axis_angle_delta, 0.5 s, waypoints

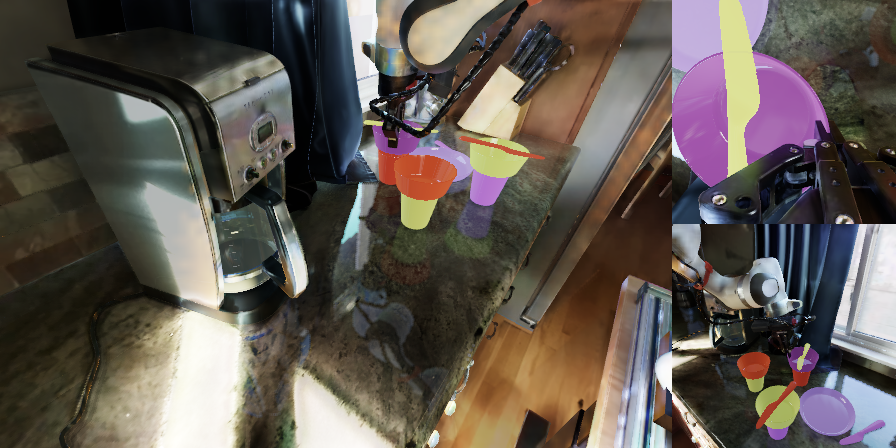R 627 -71 131, 9 -23 -97, -37 90 -25, 2. Camera 270 537 428, 52 -60 -61, -75 -66 1

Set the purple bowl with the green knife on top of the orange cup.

position: 0.2 0.2 -0.2; rotation: 0.67 -0.74 0.05 0.7; gripper: 0.0
